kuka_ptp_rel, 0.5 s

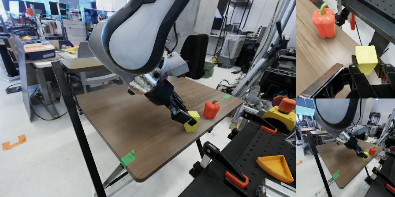R joints 23 47 0 -99 -23 99 -16, 446 86 27, -48 -61 -63, -79 61 1, 31. Camera 256 427 282, 67 -57 -48, -62 -78 8

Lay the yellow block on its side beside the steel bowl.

PTP_REL {A1 0.61, A2 -2.31, A3 -0.49, A4 -0.91, A5 -0.54, A6 0.16, A7 5.00}
GRIP(0.0)
